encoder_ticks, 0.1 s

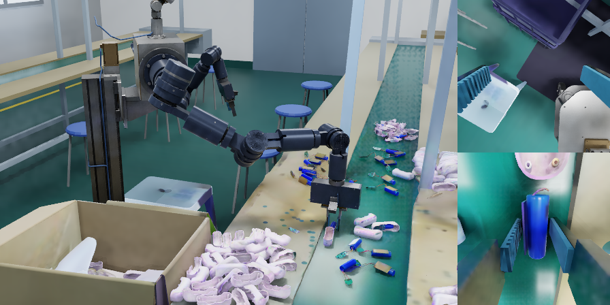R joints 152 -73 51 33 42 -87 -51, 586 -543 5, 0 0 -100, -83 55 0, 28. L joints -107 -76 116 -134 -16 129 -36, 463 435 153, 28 2 -96, 0 -100 -2, 91. Torso joints 567. Base. Camera -116 -2014 852, 21 92 -34, 97 -22 0
3773,1213,2624,2425,2524,1062,1465,28,825,1184,3363,521,1867,3513,1639,91,567,0,0,2048

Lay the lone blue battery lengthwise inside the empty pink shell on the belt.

3779,1209,2623,2409,2524,1069,1458,28,825,1184,3363,521,1867,3513,1639,91,567,0,0,2048
